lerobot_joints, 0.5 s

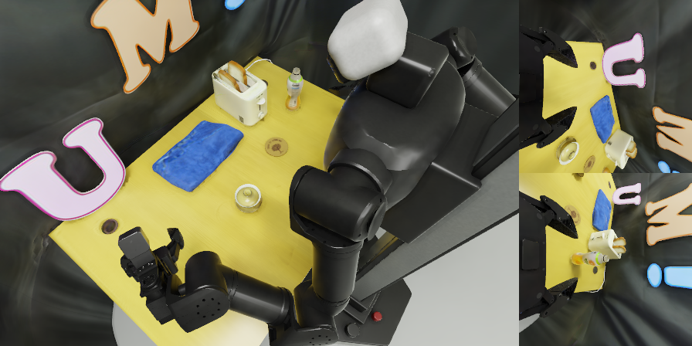R joints 53 -15 -41 -131 -29 15 35, 301 -406 195, 88 23 -42, 25 -97 0, 92. L joints 13 15 45 -133 -18 55 -81, 370 434 233, 74 -32 -59, -39 -92 2, 92. Camera -25 477 1010, 31 -41 -86, -80 -60 0
{"right_j1.pos": 53.4, "right_j2.pos": -14.9, "right_j3.pos": -40.7, "right_j4.pos": -130.9, "right_j5.pos": -28.6, "right_j6.pos": 14.7, "right_j7.pos": 35.0, "right_grip.pos": 100, "left_j1.pos": 13.2, "left_j2.pos": 14.6, "left_j3.pos": 44.7, "left_j4.pos": -132.8, "left_j5.pos": -17.6, "left_j6.pos": 55.2, "left_j7.pos": -80.5, "left_grip.pos": 100}

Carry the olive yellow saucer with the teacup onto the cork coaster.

{"right_j1.pos": 47.3, "right_j2.pos": -15.9, "right_j3.pos": -31.9, "right_j4.pos": -124.6, "right_j5.pos": -24.2, "right_j6.pos": 10.7, "right_j7.pos": 38.6, "right_grip.pos": 100, "left_j1.pos": 13.2, "left_j2.pos": 14.6, "left_j3.pos": 44.7, "left_j4.pos": -132.8, "left_j5.pos": -17.6, "left_j6.pos": 55.2, "left_j7.pos": -80.5, "left_grip.pos": 100}
